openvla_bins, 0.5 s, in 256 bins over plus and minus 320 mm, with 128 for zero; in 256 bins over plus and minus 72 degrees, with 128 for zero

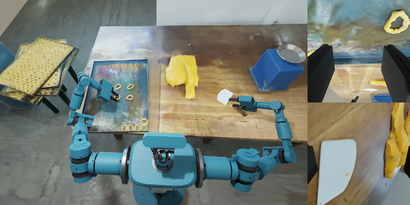R 602 0 1291, -64 -9 77, -60 -56 -57, 72. L -282 -37 1273, 57 42 71, 3 -87 50, 39. Camera 1215, -1 -50 -86

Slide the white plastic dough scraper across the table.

141 122 128 121 128 151 255 128 128 128 128 128 128 139
